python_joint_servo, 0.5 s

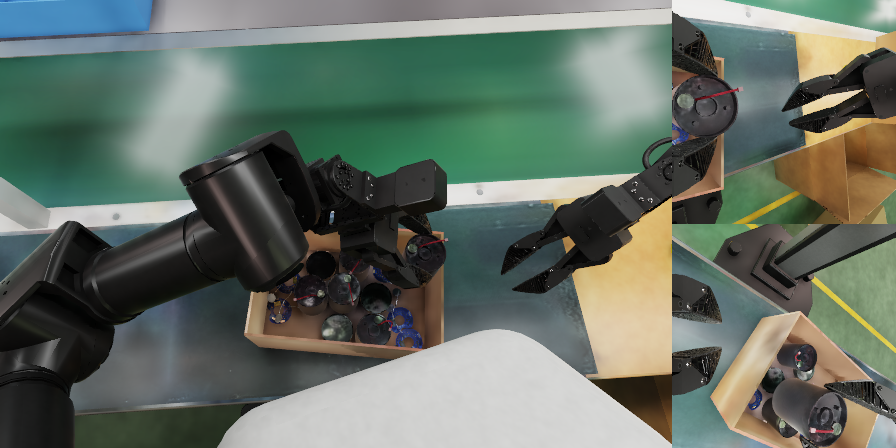R joints -40 -79 53 -109 -23 -6 79, 311 -254 195, -26 54 -80, 91 42 0, 23. L joints -57 25 -59 -122 27 70 -48, 344 -119 234, -11 -66 -75, -99 16 0, 59. Camera 148 28 861, 38 -2 -93, -7 -100 0
right.servo_j([-0.703, -1.383, 0.921, -1.897, -0.410, -0.104, 1.373])
right.gripper.move(0.023)
left.servo_j([-0.993, 0.444, -1.037, -2.123, 0.466, 1.227, -0.838])
left.gripper.move(0.059)

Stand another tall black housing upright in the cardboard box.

right.gripper.move(0.022)
left.servo_j([-0.999, 0.439, -1.046, -2.128, 0.467, 1.226, -0.844])
left.gripper.move(0.052)
